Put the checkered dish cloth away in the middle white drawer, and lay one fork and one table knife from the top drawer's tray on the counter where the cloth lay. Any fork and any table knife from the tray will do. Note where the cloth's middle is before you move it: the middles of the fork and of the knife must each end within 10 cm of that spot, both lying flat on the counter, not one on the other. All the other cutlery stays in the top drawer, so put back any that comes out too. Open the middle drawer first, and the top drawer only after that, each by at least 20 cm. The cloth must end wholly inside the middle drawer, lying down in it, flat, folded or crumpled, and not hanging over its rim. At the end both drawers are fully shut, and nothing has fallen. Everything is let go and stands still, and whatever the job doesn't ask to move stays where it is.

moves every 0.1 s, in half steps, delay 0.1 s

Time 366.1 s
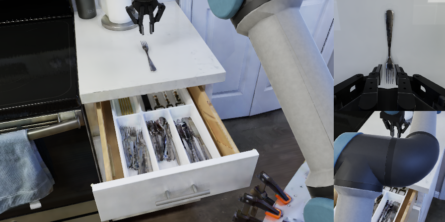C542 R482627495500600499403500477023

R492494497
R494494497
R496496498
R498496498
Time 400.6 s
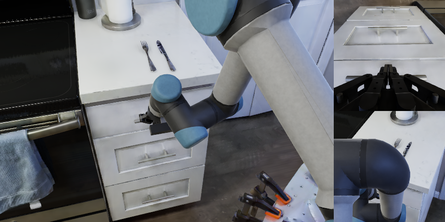C542 R490686442488587548403499477001

R500500504
R500500504
R500500504
R500498504
R500500500
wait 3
R507468473
R512438445
R516414427500500500520
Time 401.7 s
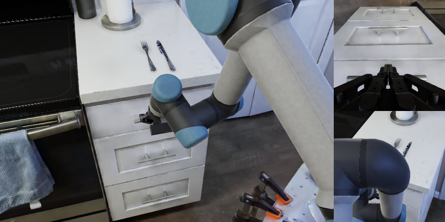C542 R491683440488587548403500477001

R512414429500500500520
R512414429500498500540
R510414425500498500528
R510416425500498500540
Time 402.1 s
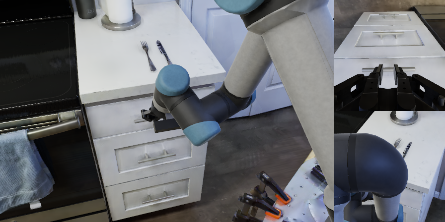C542 R494669428489587547403500477026

R510416425500500500533
R510416425500498500540
R510416425502498500531
R505444448502498500520
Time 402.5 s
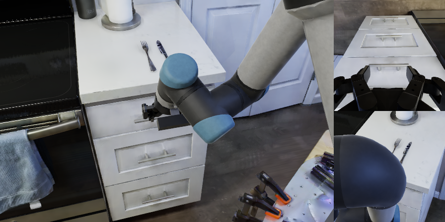C542 R497654416489587547403500477071

R501474474500500502508
R497498494
R497498494
R498498496
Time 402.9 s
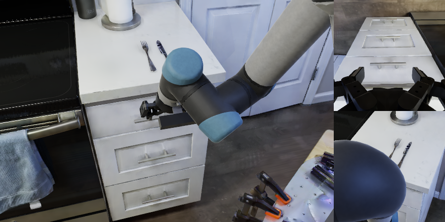C542 R497649411488587547403499477085

R498498496
R498498496
R498500496
hold
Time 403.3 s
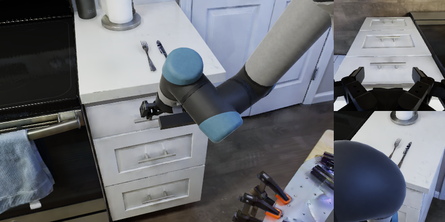C542 R497649411488587547403499477085

hold
hold
hold
hold
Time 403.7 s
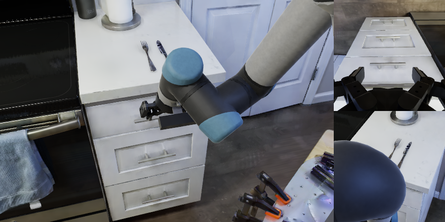C542 R497649411488587547403499477085

hold
hold
hold
hold
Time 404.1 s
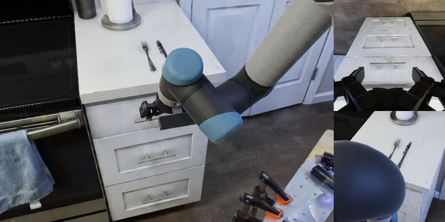C542 R497649411488587547403499477085

done
